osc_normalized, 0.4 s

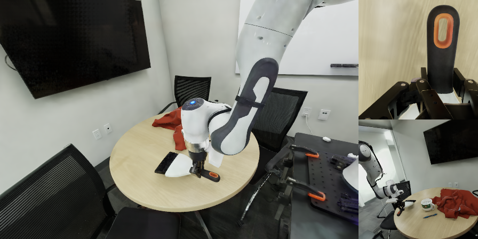R 522 179 58, 3 -11 -99, -11 99 -12, 37. Camera 295 570 570, 54 -69 -47, -82 -56 -11

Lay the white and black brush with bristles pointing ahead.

[-0.003, -0.005, -0.145, -0.007, -0.001, -0.018, 1.00]
